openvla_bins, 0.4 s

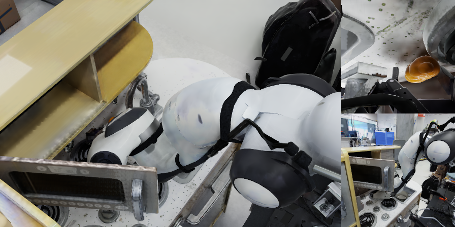R -159 41 1208, -7 -20 98, -100 8 -6, 57. Camera 997, 0 -61 -79

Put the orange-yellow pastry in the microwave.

128 128 128 128 128 128 0
